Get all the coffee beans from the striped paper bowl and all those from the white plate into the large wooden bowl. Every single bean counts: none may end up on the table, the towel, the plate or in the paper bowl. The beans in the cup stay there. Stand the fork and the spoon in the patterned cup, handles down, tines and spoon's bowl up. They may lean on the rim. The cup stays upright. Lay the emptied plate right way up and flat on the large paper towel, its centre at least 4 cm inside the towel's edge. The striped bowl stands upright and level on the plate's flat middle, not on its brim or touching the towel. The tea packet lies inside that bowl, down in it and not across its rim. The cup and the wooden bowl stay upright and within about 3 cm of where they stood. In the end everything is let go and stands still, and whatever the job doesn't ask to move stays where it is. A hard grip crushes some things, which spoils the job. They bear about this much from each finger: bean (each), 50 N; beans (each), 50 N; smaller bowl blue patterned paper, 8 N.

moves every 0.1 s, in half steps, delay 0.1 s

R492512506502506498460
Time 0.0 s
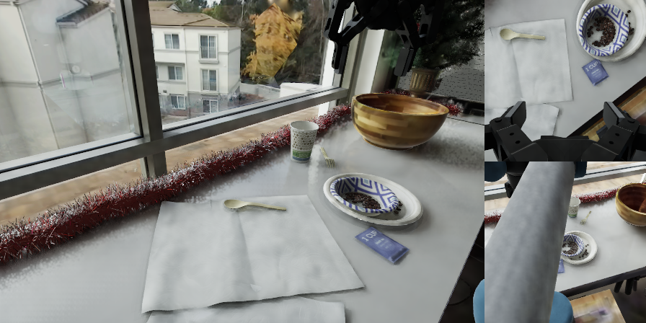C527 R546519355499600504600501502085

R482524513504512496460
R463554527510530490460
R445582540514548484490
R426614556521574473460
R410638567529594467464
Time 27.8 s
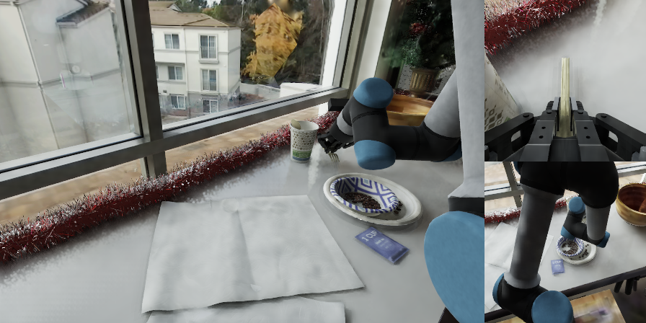C527 R572589450499578563600501501010

R487358476428506504490
R489378474440506502490
R479366477428506504490
R481384479438506502490
R471368479426506504490
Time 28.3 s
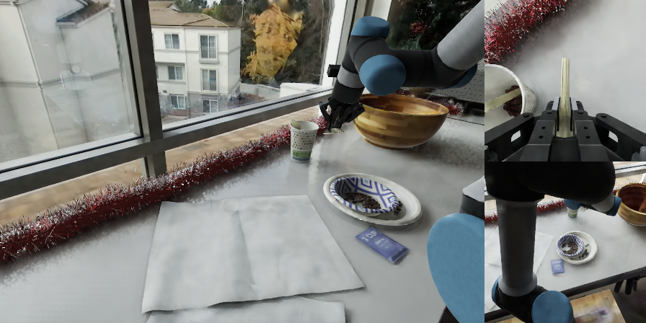C527 R571571447499594533600502497010

R475386481438506502490
R456378487424506504490
R460406491440504502490
R440398496424506504490
R450422498440504502490
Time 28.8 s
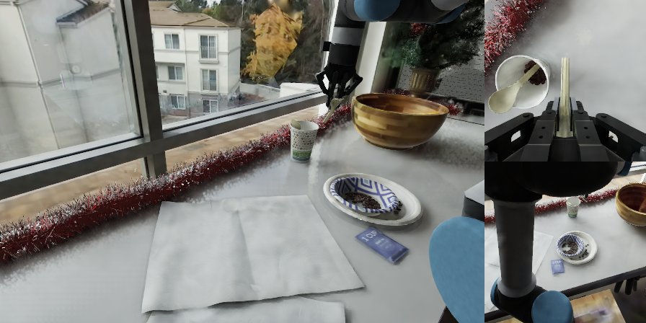C527 R566553445497600498600503493010

R436434506430506504490
R426446514424506504490
R431470520430506504490
R437490522438506502490
R455502517456504501490
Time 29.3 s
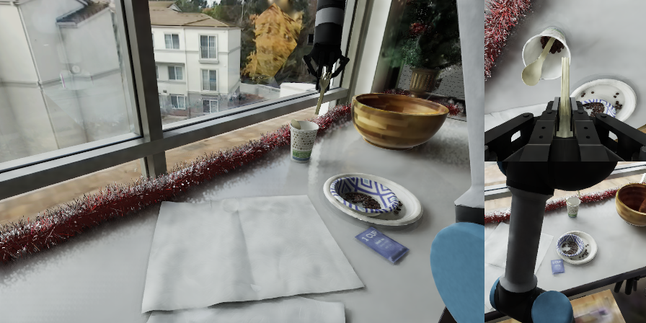C527 R557542447495593463599501490010

R470508511472502501490
R484510506486502500490
R490510504492500500490
R494510502
R496510502
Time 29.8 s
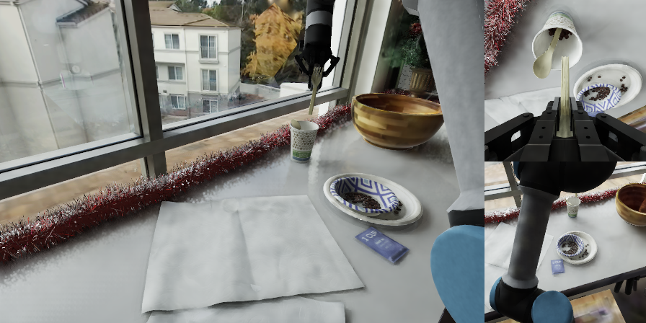C527 R552542448494586449599500488010

R498510502
R498506502
R500504502
hold
hold
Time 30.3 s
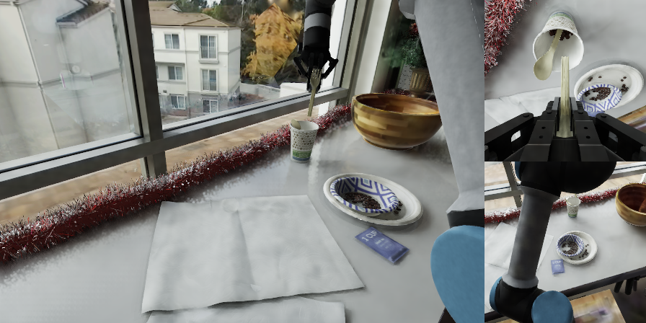C527 R552543449494585448599500488010

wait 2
R502510500
R502520500
R502548500
R502572500
R504596500
R504614500
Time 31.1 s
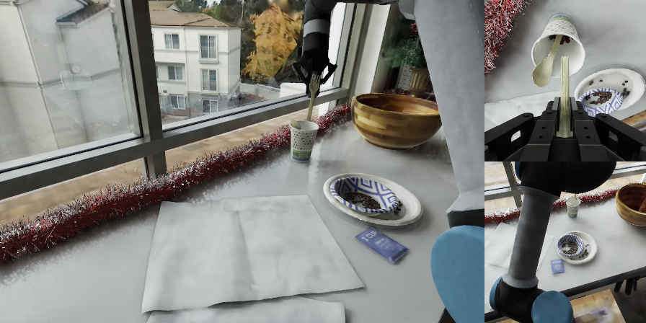C527 R552548449494586449599500488010

R504612498
R504604498
R504580498
R504560498
R504538498500500500515
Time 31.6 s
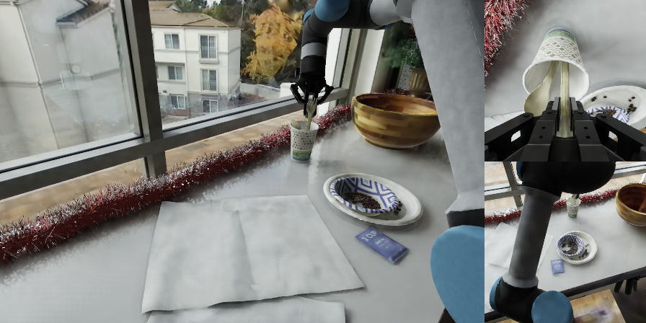C527 R552563449494586449599500488010

R504524500500500500515
R504514500500500500515
R502508500500500500515
R502506498500500500514
R502504498
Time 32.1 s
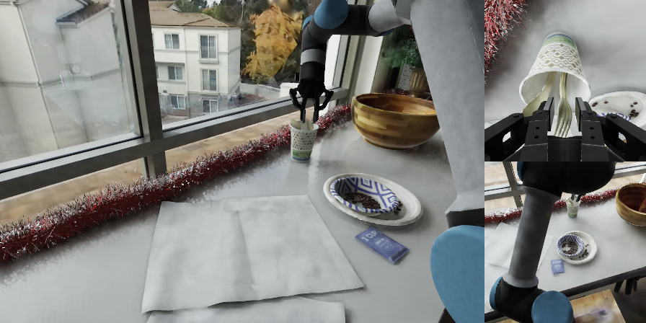C527 R552567449494586449599500488025

R502504498
hold
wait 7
R500488506
R502478510
R512460510500496504500
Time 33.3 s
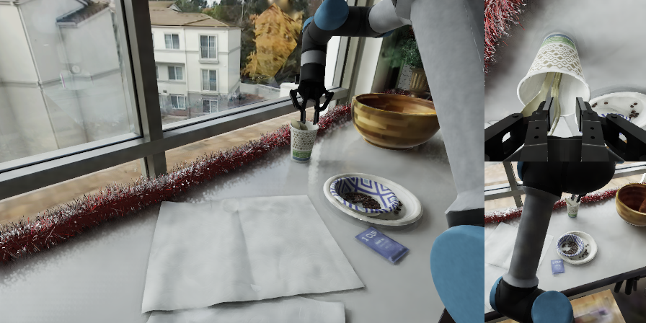C527 R552567449494586449599500488026

R522448509500494508500
R546448487503480520500
R565450464505466532500
R586474425510448550500
R601498393512432564500
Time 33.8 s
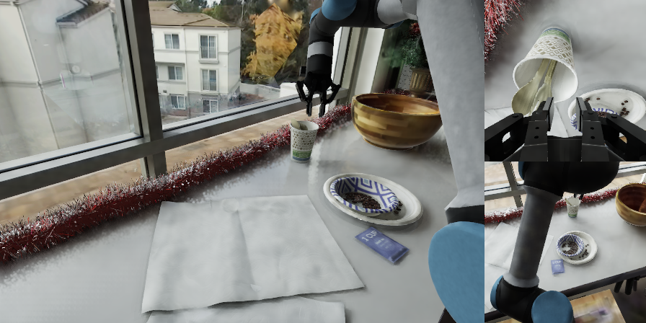C527 R557561448491586449600508496026

R606528365514422574500
R609550349514414582500
R603570339515410584500
R597584337517408586500
R581592349514414582500
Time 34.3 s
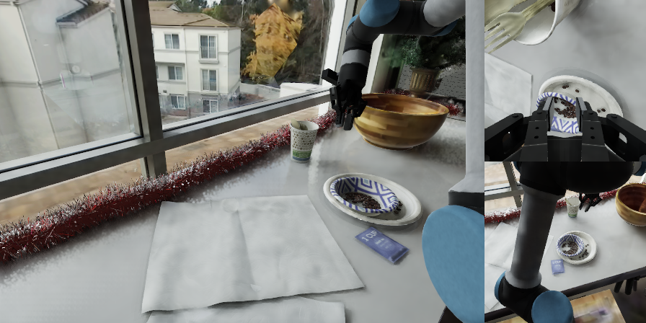C527 R574565429480583448583542536026

R568594362514420578500
R547582393512436562500
R531568417510450550500
R518546447507468532500
R509528470505480520500
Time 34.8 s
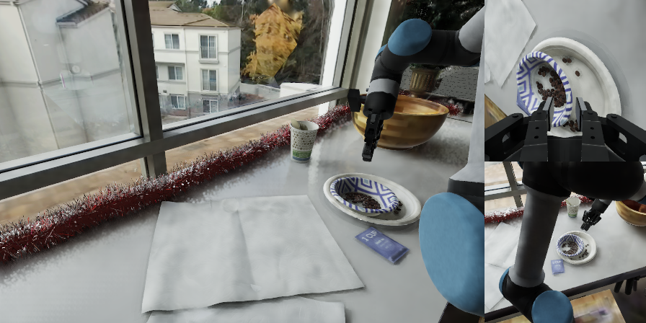C527 R583578410471577444544563564026

R504514484502490510500
R502506492502496506500
hold
hold
hold
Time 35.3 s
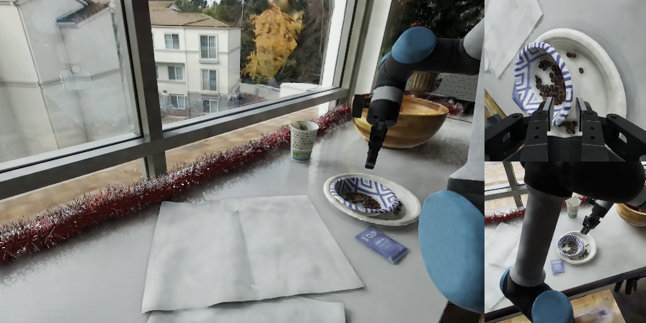C527 R584581407470576443535565568026

hold
hold
R498504500
R496510496
R494524490
R489538482
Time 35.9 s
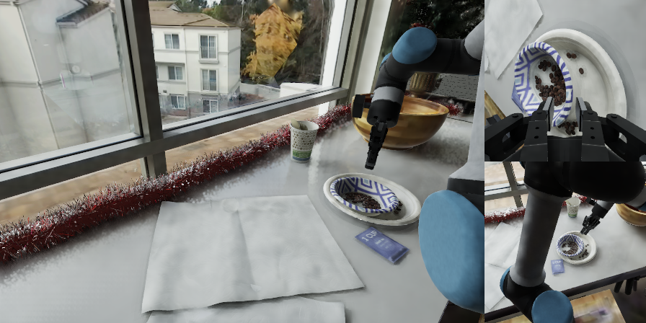C527 R584582406469576443535564568026

R485550472
R481560465
R479560463498498498491
R479560461498498498491
R481550467498498498491
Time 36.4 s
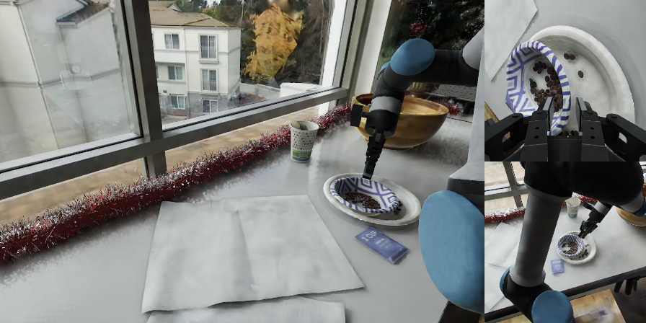C527 R582588403469577444535564568026

R483542471
R487532478498500500495
R492524484
R494518488
R496512492
